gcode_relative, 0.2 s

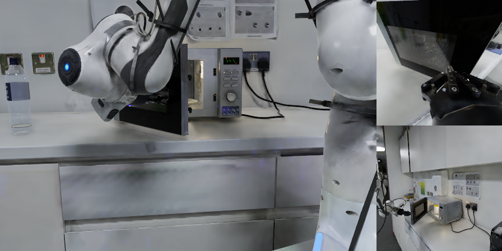R 547 113 108, 60 -75 -28, -76 -64 8, 0. Camera -352 425 214, 90 -39 -18, -40 -92 -1

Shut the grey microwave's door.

G91 G1 X7.9 Y-19.9 Z1.2 A-3.4 B2.7 C2.6 S0.0
